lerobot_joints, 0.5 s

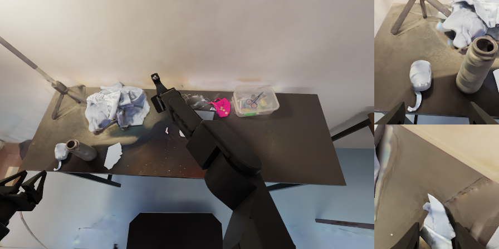R joints -55 -1 64 -35 -51 -2 39, 644 23 21, 50 30 -81, 51 -86 0, 30. L joints -31 -44 7 129 40 22 -33, 308 357 149, 87 1 -50, 1 -100 0, 55. Camera 229 -97 659, 43 2 -90, 1 -100 -2
{"right_j1.pos": -55.5, "right_j2.pos": -0.5, "right_j3.pos": 63.7, "right_j4.pos": -35.2, "right_j5.pos": -50.5, "right_j6.pos": -2.3, "right_j7.pos": 39.4, "right_grip.pos": 30, "left_j1.pos": -31.2, "left_j2.pos": -44.1, "left_j3.pos": 6.8, "left_j4.pos": 129.2, "left_j5.pos": 39.5, "left_j6.pos": 22.1, "left_j7.pos": -32.6, "left_grip.pos": 55}

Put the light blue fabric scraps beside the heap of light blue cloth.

{"right_j1.pos": -55.4, "right_j2.pos": -0.6, "right_j3.pos": 63.7, "right_j4.pos": -35.3, "right_j5.pos": -50.5, "right_j6.pos": -2.8, "right_j7.pos": 39.5, "right_grip.pos": 41, "left_j1.pos": -31.2, "left_j2.pos": -44.1, "left_j3.pos": 6.8, "left_j4.pos": 129.2, "left_j5.pos": 39.5, "left_j6.pos": 22.1, "left_j7.pos": -32.6, "left_grip.pos": 56}
